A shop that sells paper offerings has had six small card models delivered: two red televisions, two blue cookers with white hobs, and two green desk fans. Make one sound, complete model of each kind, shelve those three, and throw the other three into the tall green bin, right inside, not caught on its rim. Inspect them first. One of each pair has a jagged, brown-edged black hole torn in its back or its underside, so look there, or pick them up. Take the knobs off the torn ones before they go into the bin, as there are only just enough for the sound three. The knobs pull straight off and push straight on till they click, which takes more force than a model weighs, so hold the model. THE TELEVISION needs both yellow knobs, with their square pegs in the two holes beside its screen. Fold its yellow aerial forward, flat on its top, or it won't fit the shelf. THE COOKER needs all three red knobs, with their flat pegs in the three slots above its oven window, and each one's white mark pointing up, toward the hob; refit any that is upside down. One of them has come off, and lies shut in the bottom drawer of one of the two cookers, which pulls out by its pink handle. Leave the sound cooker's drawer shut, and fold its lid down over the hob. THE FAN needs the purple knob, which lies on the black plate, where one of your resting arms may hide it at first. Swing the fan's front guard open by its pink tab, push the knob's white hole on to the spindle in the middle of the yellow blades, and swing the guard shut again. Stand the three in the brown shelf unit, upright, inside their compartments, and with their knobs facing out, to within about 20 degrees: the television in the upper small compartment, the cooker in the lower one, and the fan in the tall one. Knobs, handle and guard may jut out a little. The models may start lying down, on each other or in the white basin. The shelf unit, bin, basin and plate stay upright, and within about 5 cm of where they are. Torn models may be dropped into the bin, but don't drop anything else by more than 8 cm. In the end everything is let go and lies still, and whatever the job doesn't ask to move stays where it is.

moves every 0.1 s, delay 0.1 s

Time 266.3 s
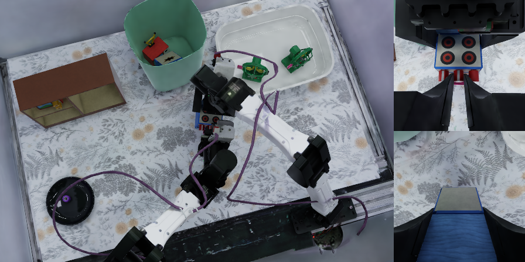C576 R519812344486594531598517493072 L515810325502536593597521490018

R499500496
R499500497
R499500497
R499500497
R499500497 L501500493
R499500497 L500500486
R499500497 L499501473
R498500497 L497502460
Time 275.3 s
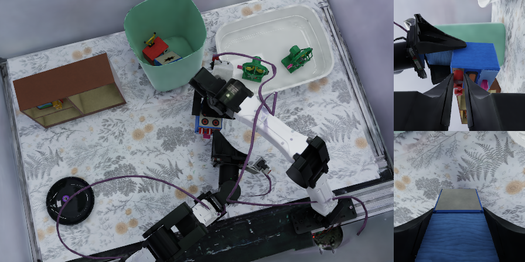C576 R518812342487595529599516493072 L521809323508499600484599502014

R499491536514505503490 L500500490
R499491539515505503490 L500500487500499500490
R500490540516505503490 L500500486
R500490542516506503490 L501500483
R501490538515506502490 L501500481
R503493527511504501490 L498500482
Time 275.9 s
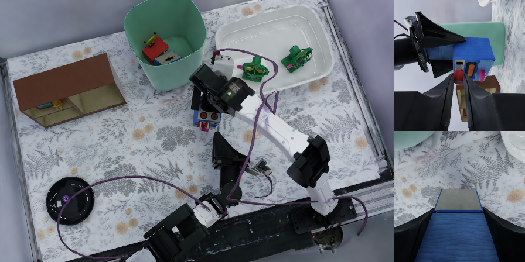C576 R518811348485592537598519492072 L522809320508499600485599502014

R503494520508503500490 L494499485
R503495516506502499490 L492497489
R505496514505502499490 L492495491
R505496513505502499490 L492495492
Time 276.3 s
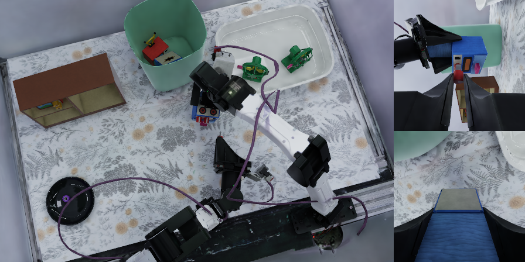C576 R517810351485590541598520492072 L523811318509500600484599502014

R505497513505502499490 L493495493
R505497513505502499490 L493495493
R505497513505502499490 L493495493
R505497511504502499490 L494494494
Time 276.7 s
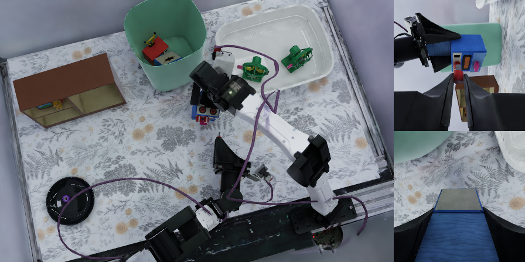C576 R518810352485589542598520491072 L522811317508500600483599501014

R504498508503501499490 L497492496
R502498504 L499493498
L500498499
hold
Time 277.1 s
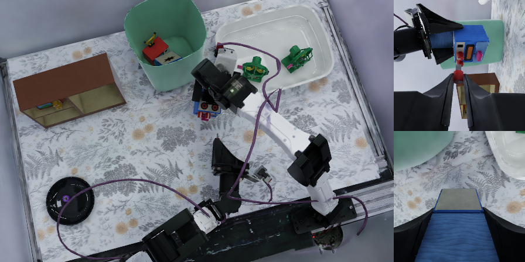C576 R519809354487588545598520491072 L521809316507499600485599502014

L500503500
L500503500
L500503501
L501502501
L501502501
L501502500
L501502501
L501502501
L501502500
L501502500
L501502500
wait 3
R500496495498500504490 L500502500499500493490
R501491492496500508490 L500502500498500486490
R502486489494500512490 L500501500497500472490
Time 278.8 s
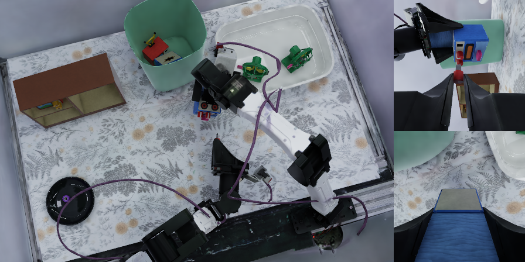C576 R518809354485589544597521491072 L521809316507499600488599502014

R504481487493501515490 L500501500497501462490
R506479490496502513490 L501498500496501448490
R504480494498502511490 L501494500497501437490
R501485496499502508490 L501493500496501428490
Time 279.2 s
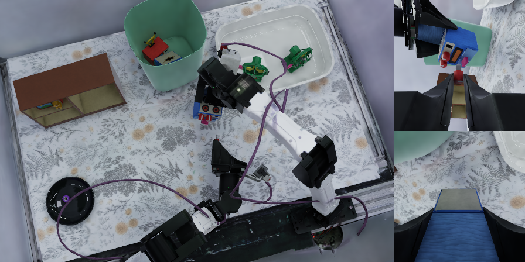C576 R519806351477589540595529491072 L521811316507500600526597498014

R501492497499502505490 L501495500495501423490
R503496498499502504490 L500499501494501422490
R504496498499502503490 L498500502494501421490
R504495499500502503490 L498501502494501421490
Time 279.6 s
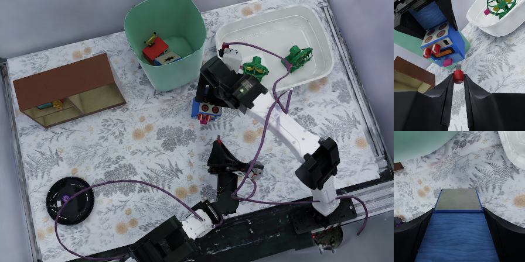C576 R519806350475589538595531491072 L522811315507500600582557494014

R502493500501502502490 L499501502494502421490
R501493500 L501500502494502423490
R499497500 L502497502495502426490
L502495502495502433490
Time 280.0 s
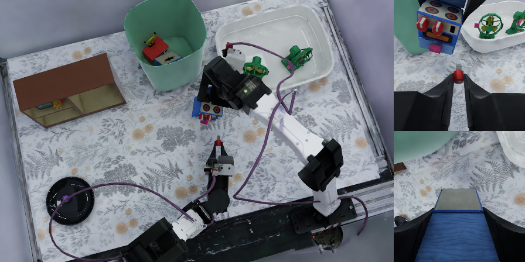C576 R519804350473588540594533489072 L522813315508502600599490493014

R500503500 L502494501496502439490
R500503500 L500488503498502449490
R500503500 L497483504499502457490
R500503500 L495480505500503464490
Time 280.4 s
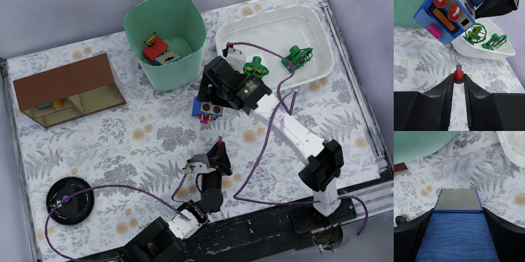C576 R519804350473588540594533489072 L523815315509504599583445494014

R500503500 L493478504500503467490
R500503500 L492479504501504469490
R500503500 L492481503500504470490
R500503500 L492482503500504471490
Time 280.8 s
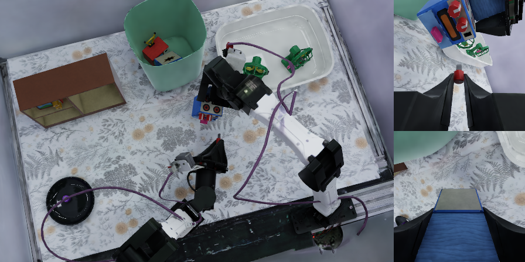C576 R519804350473588540594533489072 L522811316512503599567426494014

R500502500 L493481503500504471490
R500503500 L493480503500505471490
R499503500 L492480503501505471490
R499502500 L494483507501504479490
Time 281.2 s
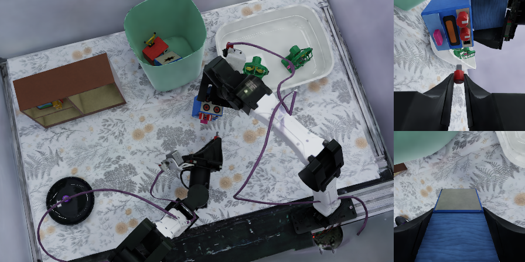C576 R520804351474588540594533489072 L520808317515502599547412495014

R499502500 L497485510502503485490
R500502500 L500487509502502491490
R500502500 L502487511502501494490
R500502500 L502488513502501496490
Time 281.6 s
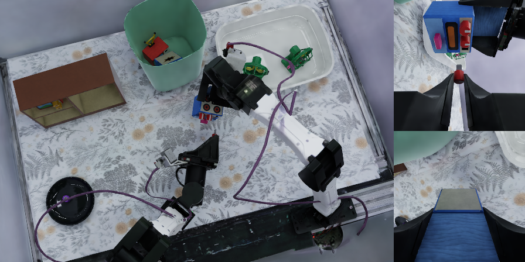C576 R520804351474588540594533489072 L519807319517501599535406495014

L502489515502500497490
R500502500 L501493516
R500502500 L501498515
R500502500 L501499512
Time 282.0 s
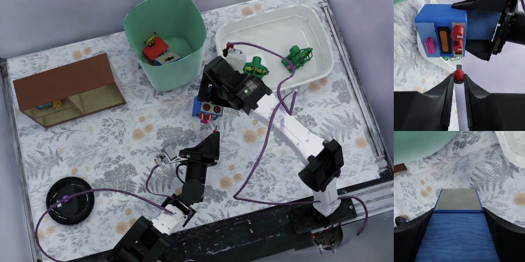C576 R520804351474588540594533489072 L520804321517499599532406493014

L500499510
L500499507
L500498507
L500498507
L500498507
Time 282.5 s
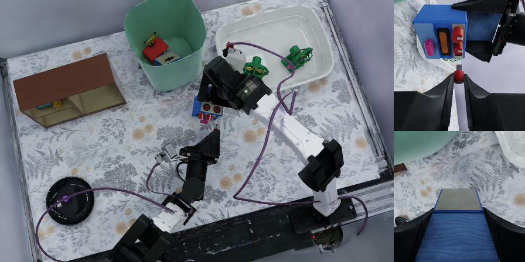C576 R520804351474588540594533489072 L520804322517498599532405493014

L500499506
L500502504
L500503501
L500502500
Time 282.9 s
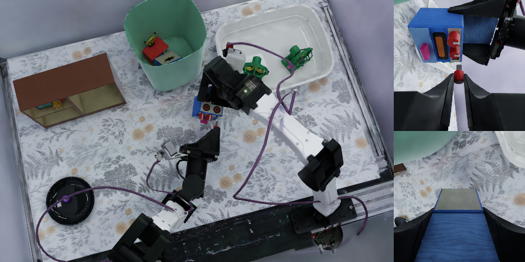C576 R520804351474588540594533489072 L520803324517498599532405493014

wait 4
L499501497
L497502494
L497503494
L497502494
L497503494
L497502495
L497502494
L498502497
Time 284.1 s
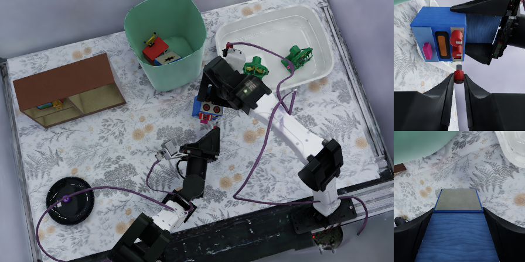C576 R520804351474588540594533489072 L520804324517499599532405494014

L499501501
L500498504
L501498507
L501497510
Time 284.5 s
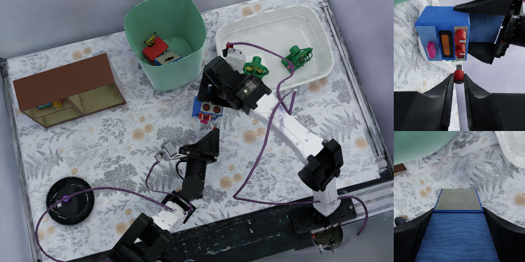C576 R520804351474588540594533489072 L519806323517500599533406495014

L502496510
L503493509
L503492506
L503493505
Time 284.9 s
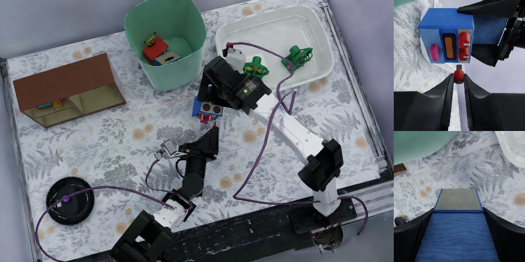C576 R520804351474588540594533489072 L519806324517501599533406495014

L502493505
L502493505
L502494504
L501496502
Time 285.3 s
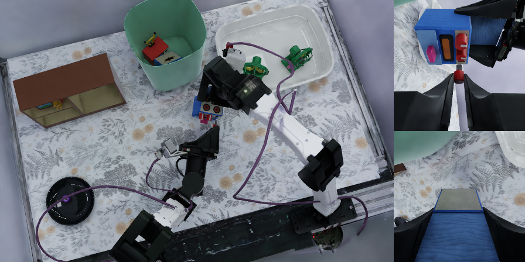C576 R520804351474588540594533489072 L520805325517500599532406494014

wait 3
L500499501
hold
L500499503
L500499504
L500500504
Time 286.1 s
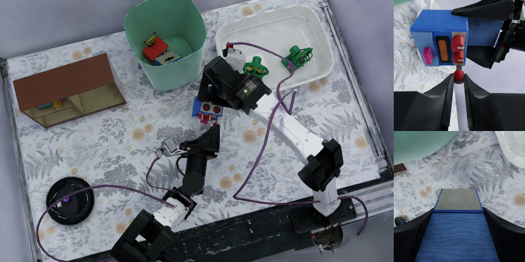C576 R520804351474588540594533489072 L520804326517499599532405493014

L500501503
L501501502
L501501502
L501501503
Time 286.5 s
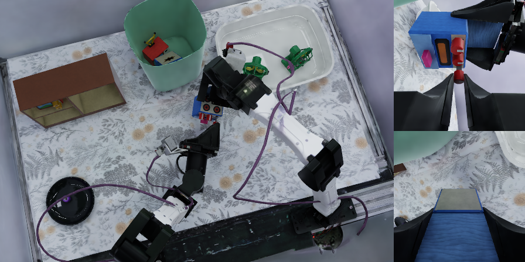C576 R520804351474588540594533489072 L520804327517498599532405493014

L500501503
L500502503
L500502503
L500502504
